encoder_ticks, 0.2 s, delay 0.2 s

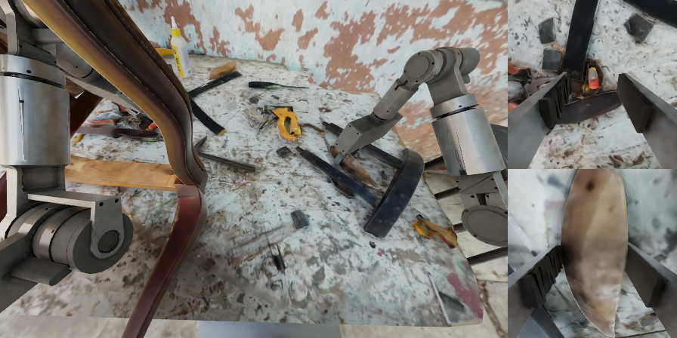R joints 150 -85 -93 -53 -3 115 -12, 580 -236 18, 0 0 -100, 43 -90 -1, 54. L joints 29 91 -99 -65 11 103 21, 701 407 82, 37 -15 -92, -43 -90 -2, 44. Camera 243 122 482, 53 -10 -84, -5 -100 8
3757,1077,995,1450,2019,3353,1912,54,2383,3080,922,1305,2170,3223,2281,44

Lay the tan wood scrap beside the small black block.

3861,1027,994,1571,1995,3336,1960,13,2389,3083,923,1294,2174,3222,2276,44
